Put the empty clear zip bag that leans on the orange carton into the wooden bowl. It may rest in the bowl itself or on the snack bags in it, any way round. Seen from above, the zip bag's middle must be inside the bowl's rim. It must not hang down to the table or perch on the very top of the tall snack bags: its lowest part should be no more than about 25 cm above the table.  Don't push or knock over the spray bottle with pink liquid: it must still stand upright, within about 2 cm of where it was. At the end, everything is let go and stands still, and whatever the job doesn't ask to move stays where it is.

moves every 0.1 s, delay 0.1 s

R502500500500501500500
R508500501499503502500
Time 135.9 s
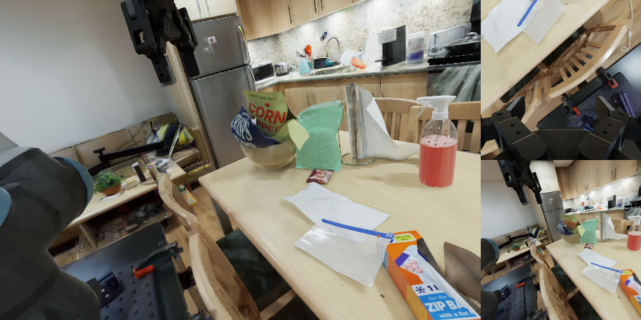C522 R477502347501600502477502403085

R518500501498507504500
R528502502497511507500
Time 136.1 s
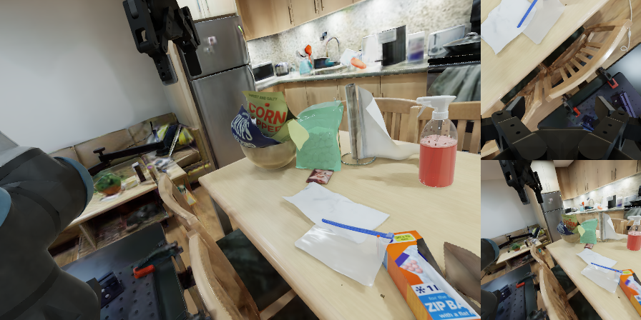C522 R478502347500600501475501403085

R537505503497515508500
R545509505495518509500
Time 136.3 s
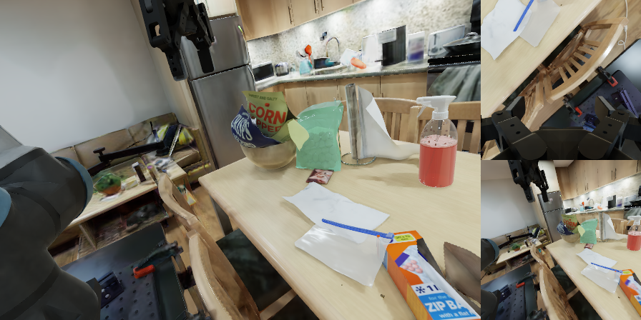C522 R484502347496600499468498405085

R552515507494520510500
R558523509492522512500
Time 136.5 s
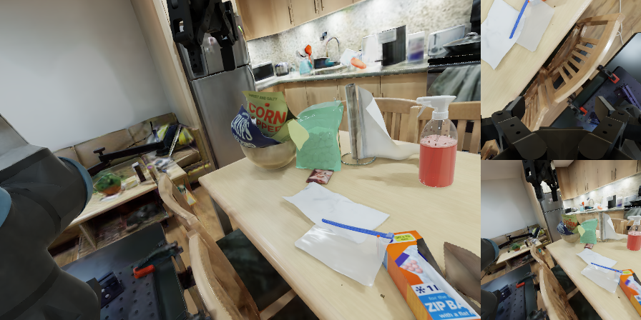C522 R492504348491600497457493410085

R562532510490523512500
R565542511488524512500
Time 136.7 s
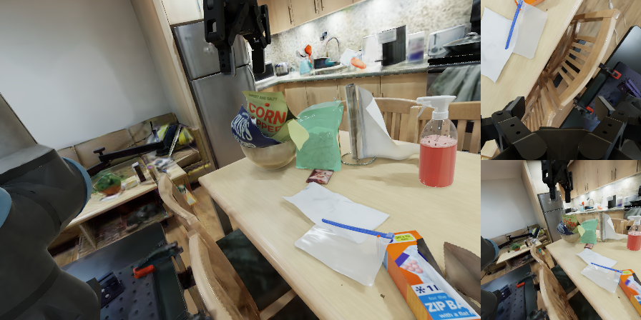C522 R503508350483598494446486417085

R564552513486525511500
R562562514485525511500
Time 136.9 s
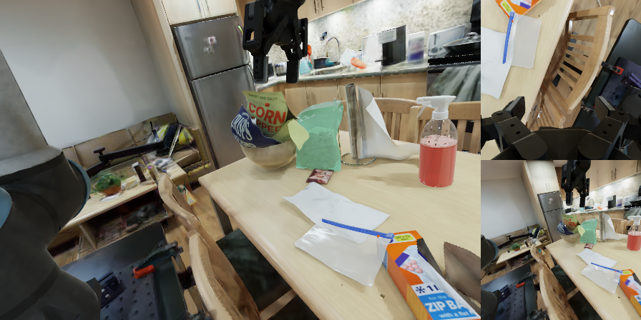C522 R515515352475596489435475428085

R558570515484524510500
R553576515483522509500
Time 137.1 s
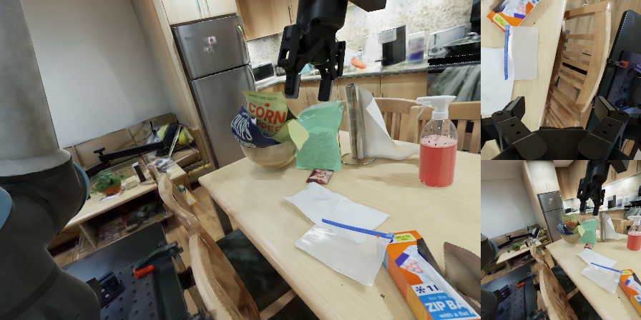C522 R527526355467593485427465442085

R545581515482521508500
R537583513482519508500
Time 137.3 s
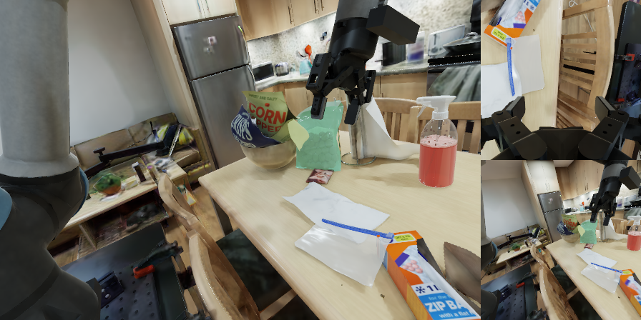C522 R537540357460589480422455457085

R529582512483517507500
R522577510484514506500
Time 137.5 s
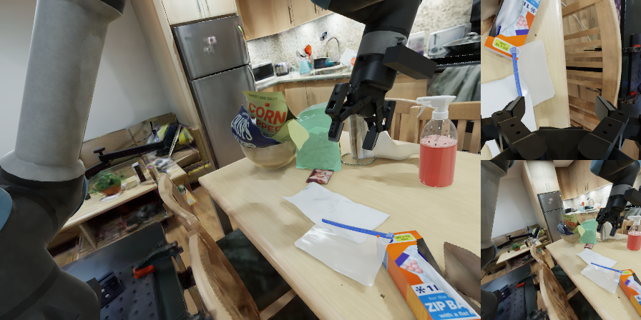C522 R543555360453585476419448472085

R515569509486512504500
R509559506488510503500
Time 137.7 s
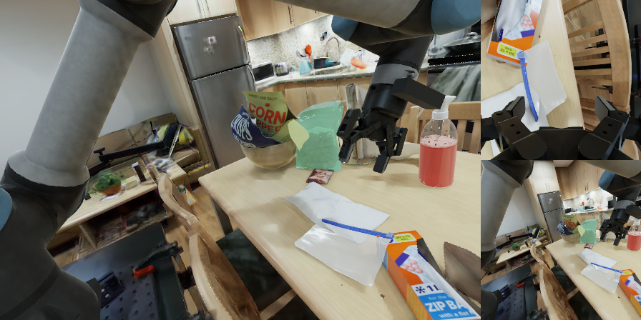C522 R548568361449581472419443484085

R504545505491507502500
R501529503494504502500
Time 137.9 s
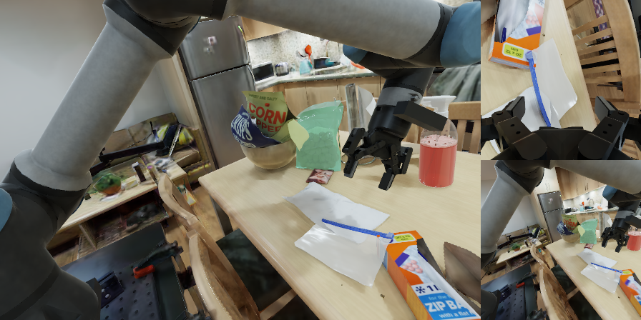C522 R550578362446578470419442493085

R499513502497501501500
R498505501
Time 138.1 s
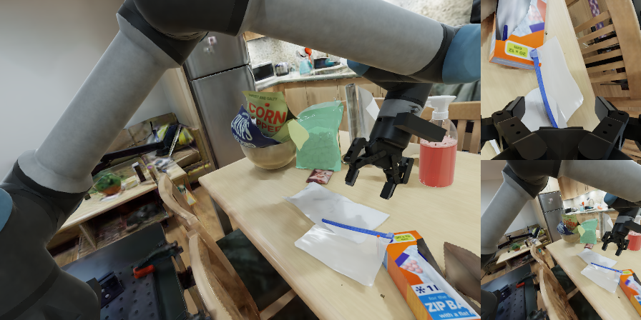C522 R550583363445577468419441497085

R498502500
R498502500
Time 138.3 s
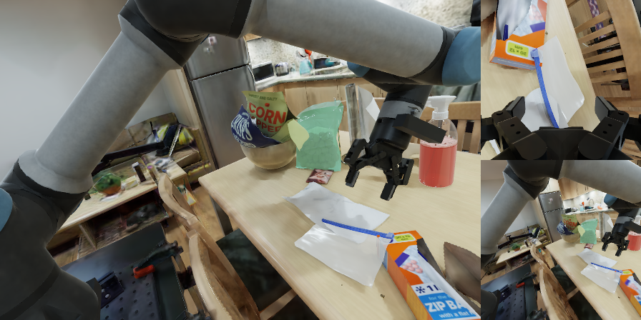C522 R550583363445577468419441497085

R498502500
R498501500
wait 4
R498506499500501501460
R497512499501501501460
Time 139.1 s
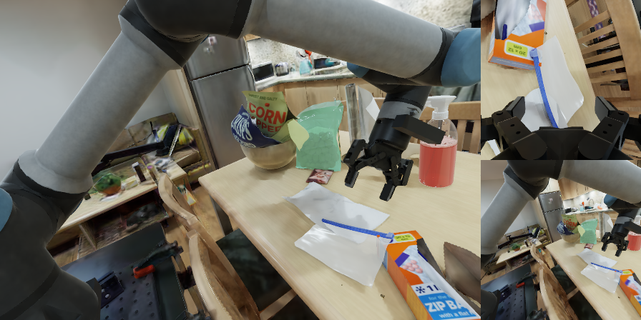C522 R550583363444577468420441497084

R496517498501501500462
R496517497500501500477
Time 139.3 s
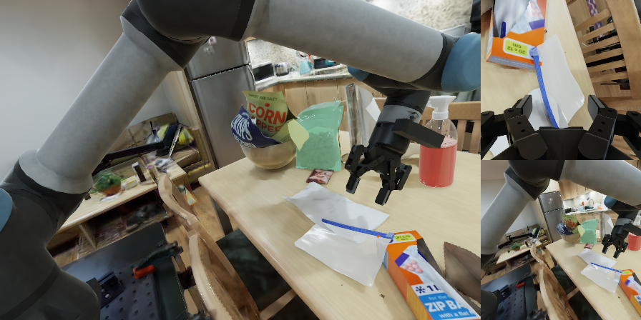C522 R549586363444576468420440498061

R496517496500501500491
R496516496
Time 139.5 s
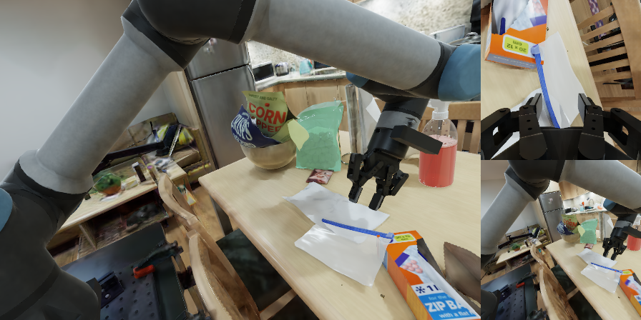C522 R548589363444576469420440498045

R496516496
R498511497
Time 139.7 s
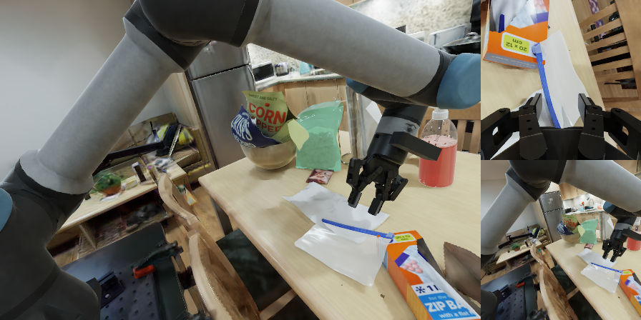C522 R547591362444577469420440498045

R497511497500501500500
R496512496
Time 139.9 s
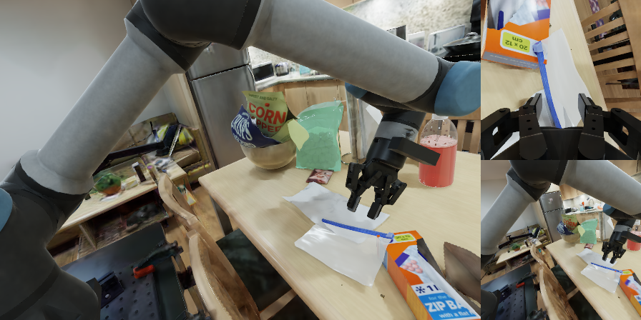C522 R547593362444576469420440498045

R494516495
R495516495501501500500
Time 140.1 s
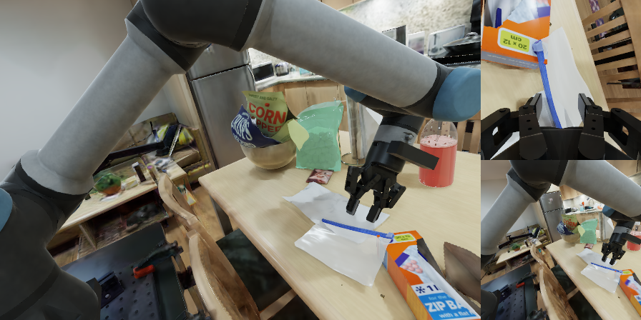C522 R546596361444576469420440499045

R495516495
R494515495
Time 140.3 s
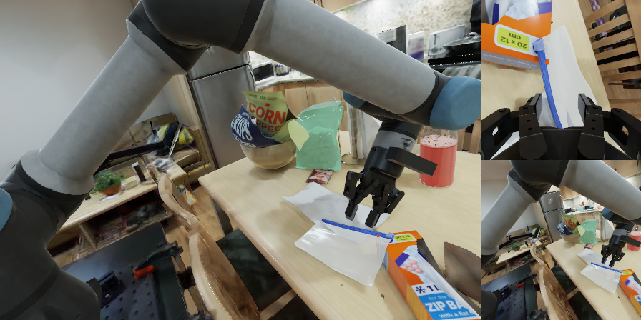C522 R545598361443577470420440499045

R492514494
R491514493
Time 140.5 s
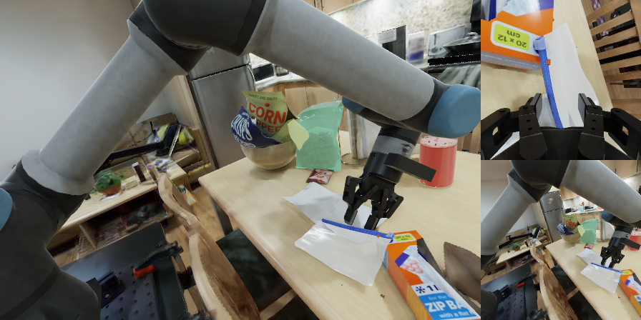C522 R543601360443577470420440499045

R493510495
R498504497500501500483
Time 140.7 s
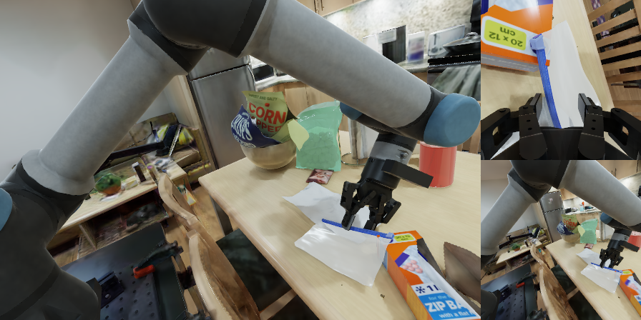C522 R542604359443577470420440499045

R500500498500501500483
R501499499500501500485
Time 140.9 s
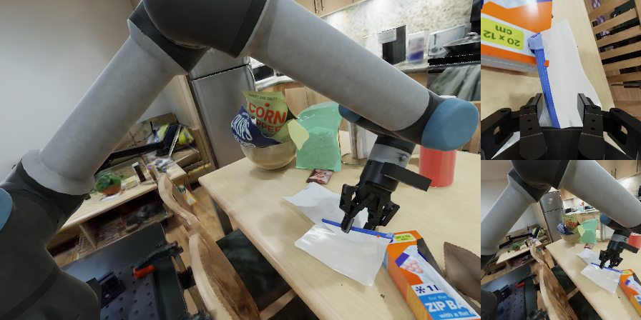C522 R541604359443576470420440499036

hold
R502499499
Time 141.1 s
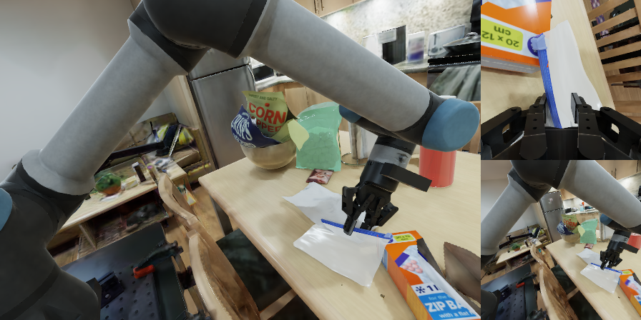C522 R541604359443576470420440500028

R502499499
R502499499
